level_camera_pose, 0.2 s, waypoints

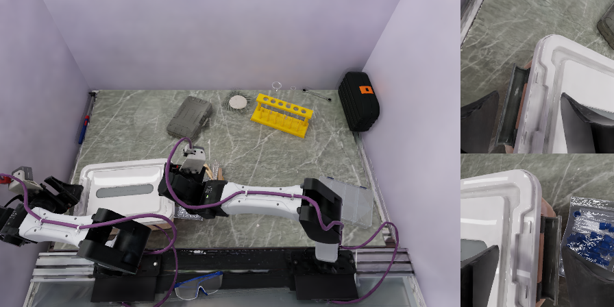R -154 794 378, -39 52 76, 89 44 15, 68. L -461 790 339, -4 45 89, 85 -45 26, 68. Camera 965, 2 86 52, 100 -2 0
R461699345461552576589544515068 L385697335496545589585455526068

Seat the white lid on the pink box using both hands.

R462701343459552575588544517068 L386700333497545589585455526068
